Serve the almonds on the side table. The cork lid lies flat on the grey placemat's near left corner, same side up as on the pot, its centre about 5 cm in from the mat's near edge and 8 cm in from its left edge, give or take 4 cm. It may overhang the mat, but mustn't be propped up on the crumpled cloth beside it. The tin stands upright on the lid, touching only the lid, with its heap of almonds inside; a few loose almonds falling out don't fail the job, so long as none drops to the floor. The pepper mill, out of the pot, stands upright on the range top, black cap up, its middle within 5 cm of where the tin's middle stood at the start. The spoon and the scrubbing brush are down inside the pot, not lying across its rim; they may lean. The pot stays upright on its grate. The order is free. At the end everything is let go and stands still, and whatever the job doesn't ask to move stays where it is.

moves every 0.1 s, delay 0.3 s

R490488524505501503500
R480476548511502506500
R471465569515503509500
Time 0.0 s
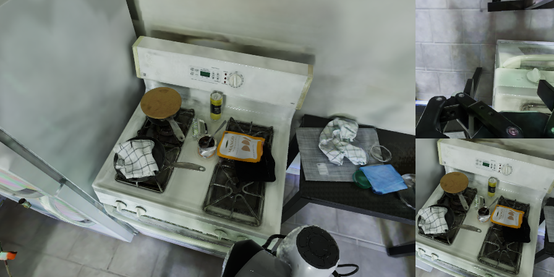C557 R551696262512599500404512526084e472599172

R468459580517504510500
R467459583517505510500
R468460583517505510500
R467463583516505511500
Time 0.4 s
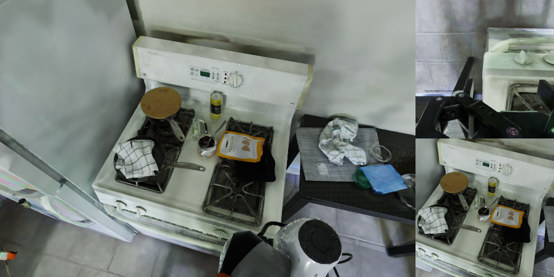C557 R544689277505599514404501529084e475598172

R467465584515504512500
R465470584512504513493
R464474585511503514493
R462480587508503515487
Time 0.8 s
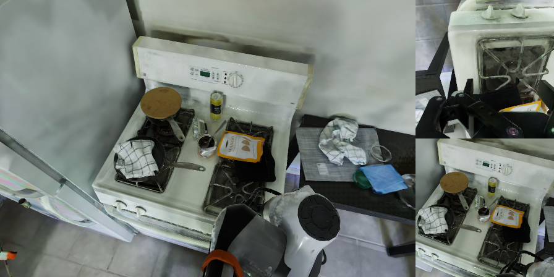C557 R534677301496595532406486531084e481596177

R462484588507502515492
R462488590505502516485
R462491591505501517491
R462493592504501517484
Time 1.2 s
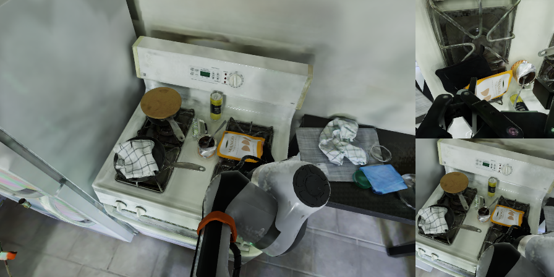C557 R521669325484589543410469530069e487593188

R462493592504500516491
R462494592505499515486
R462493592505498515493
R462495591503497515489
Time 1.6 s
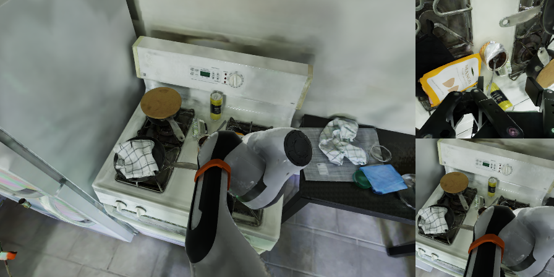C557 R508667349469582548418451530051e490591207

R461496589502496516495
R461498588500495516495
R461500587499494517500
R461502586498494517500
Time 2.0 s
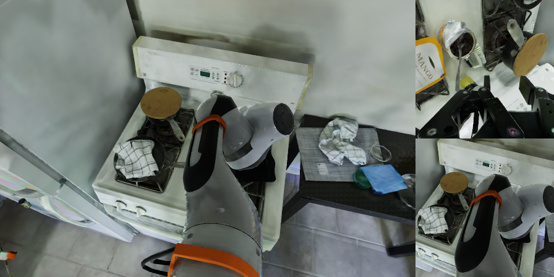C557 R496665373456574552427437527038e489594229

R461504586497494517500
R475504564497496513500
R487503542498497508500
R496500522498498505500
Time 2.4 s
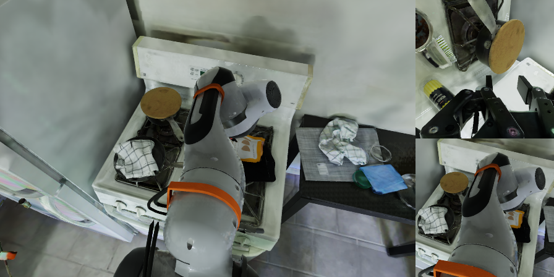C557 R484664396442565549437426524037e488603249

R499494510499499503500
R499492505499499503500
R498493503499500503500
R498497502
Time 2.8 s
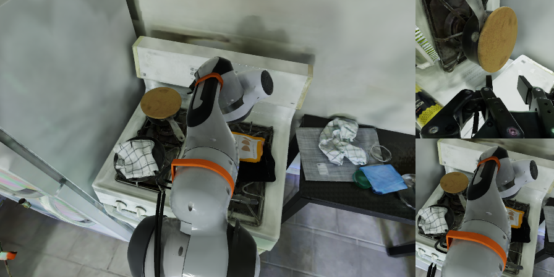C557 R481667406438563547440424524037e489611260

R499501501
R499503501
R499503500
hold
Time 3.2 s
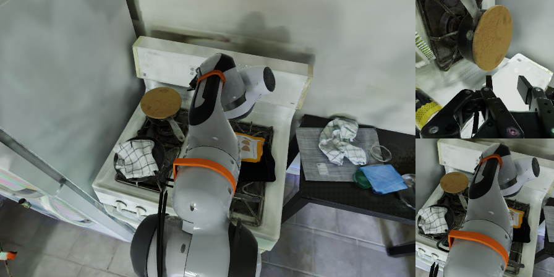C557 R481665406437562547442422524037e489612261

hold
hold
hold
R493517503501497506500
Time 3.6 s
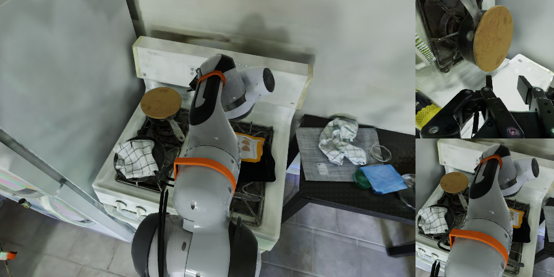C557 R480666406436562546442422524037e490613262

R486535507501494512500
R481553511502492517500
R481564515503491519500
R481561517504491517500
R480553518504492515500
R479537517504494510500
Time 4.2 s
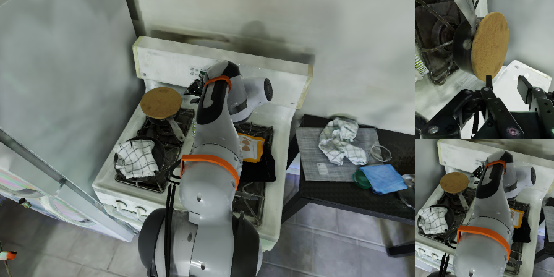C557 R475676408425551542454414522037e492619267

R478524516504496506500
R477514515503497502500
R477509514503498500500
R482507511502499499500
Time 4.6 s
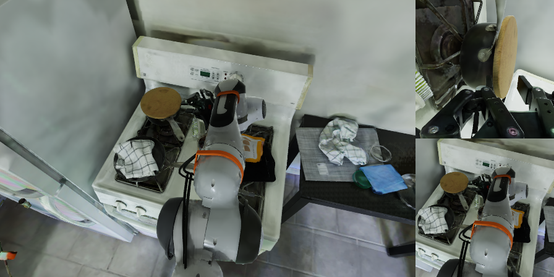C557 R469692412416539539466408519037e496630275

R486508509
R491508508501500498483
R495507507501501497483
R497506506501501497487
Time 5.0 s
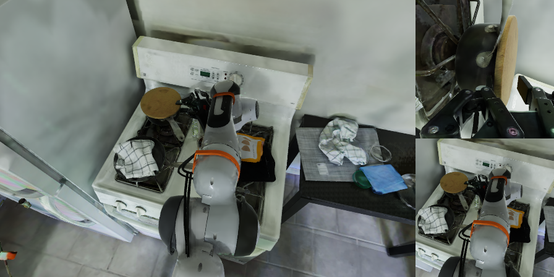C557 R463693414415537537467407516037e495634277

R498506505
R498506504
R498506504
R498506503
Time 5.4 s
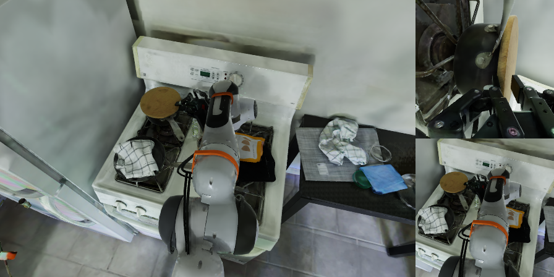C557 R463693415414536537467407516021e495636278

R498505502
R500503501
R501503500
R500502500
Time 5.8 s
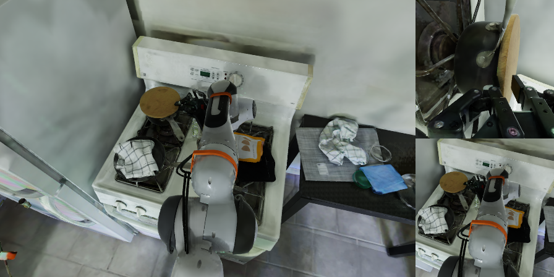C557 R462694416415537538466407516021e495636278

R500502499
hold
R500496499501500503500
R500492500502500505500
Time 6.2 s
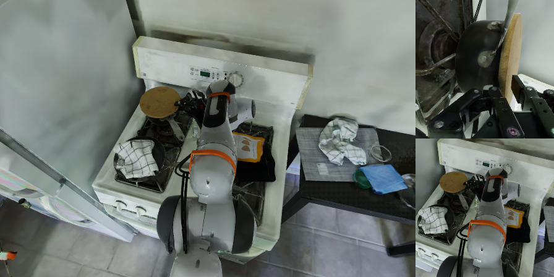C557 R462694416416538538465408516021e494636278

R499485500504500509500
R499479500506500513500
R498474499506499515500
R497471497507498517500
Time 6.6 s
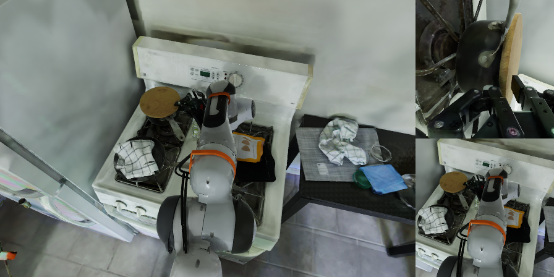C557 R462694416416537539466407515021e494636278

R498476496505498513500
R499482496503499510500
R500487495502499507479
R499489495502498505479
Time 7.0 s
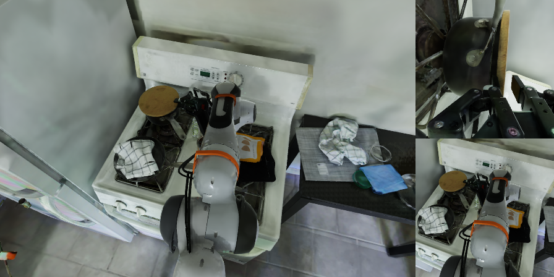C557 R462689417412525541477403510021e496637278

R499490494502498505482
R500490494501498505488
R501492496501499504488
R501495497501500503488
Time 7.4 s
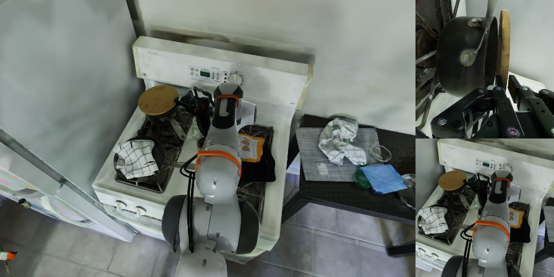C557 R461688417412523541479403509011e497637278

R500498498
R499499498
R498500498
R499500498
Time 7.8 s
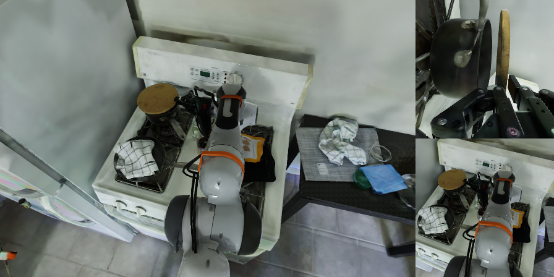C557 R462686416411519541482402508011e498637278

hold
hold
R501498499
R501498499
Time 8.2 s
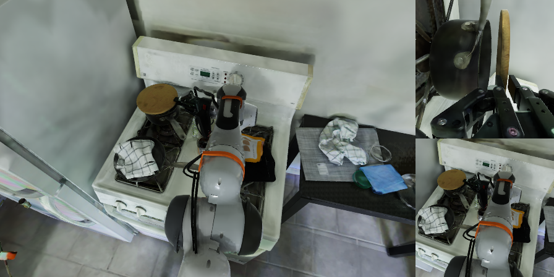C557 R461686416410519540483402508011e498637278

hold
hold
hold
hold
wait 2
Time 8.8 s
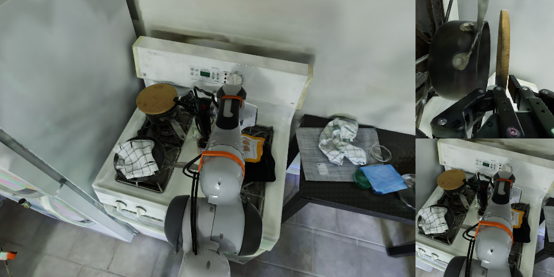C557 R461685416410519540483402508011e498636278

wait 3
R500487495
R500473489
R512461479500505500490
R524454470500509500490
R542459462499515501490
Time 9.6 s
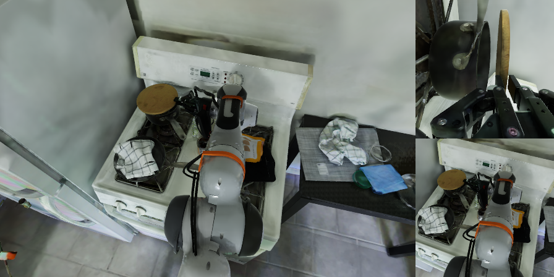C557 R462684415411519541483402507011e498633276

R553466455499519501490
R564480450499522501490
R570492448499524500490
R573500447499526500490
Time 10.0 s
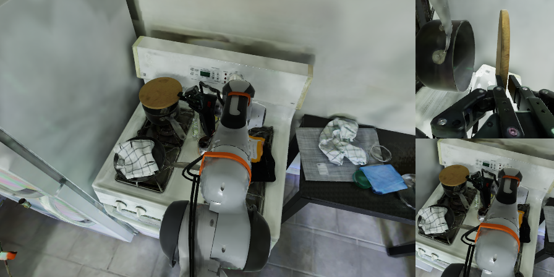C557 R472671409416518551485402508011e499620266

R573502448499527500490
R573502449499527500490
R572500451499526500490
R572499453500526500490
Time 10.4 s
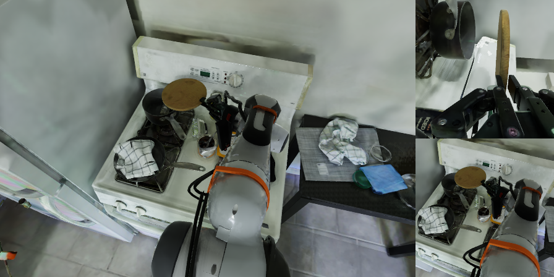C557 R497669396432518571488402513011e499606251

R573499456500525500490
R573502460501524500490
R574505464501523500490
R575511470501522500490
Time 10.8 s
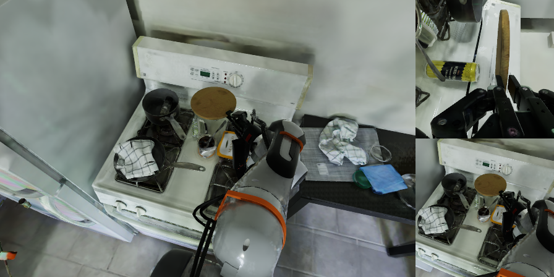C557 R521671382455518588492402517011e499599239

R576515475501522499490
R576519480501521499490
R577523483501520499490
R579526487501519499490
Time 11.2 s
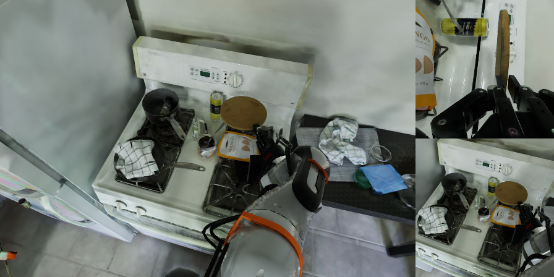C557 R546675370479518596497402518011e499597232

R582530489500519499490
R583533492500518499490
R584533495500518499490
R581536498500516499490
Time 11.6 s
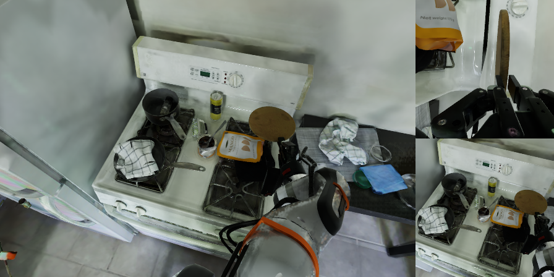C557 R569683360501518598501402518011e503598233

R579540500500515499490
R572547503500513498490
R568551505500511498490
R560558507500508498490
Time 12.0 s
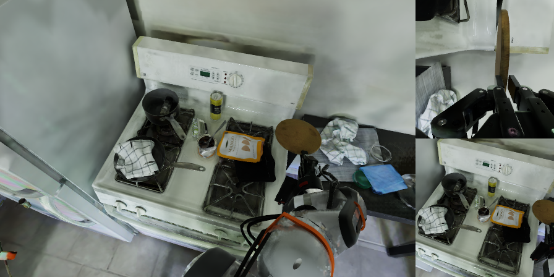C557 R592694352520519596505402518011e510603239

R555562508501506499490
R548568510501504499490
R544572511
R540575512501501498490
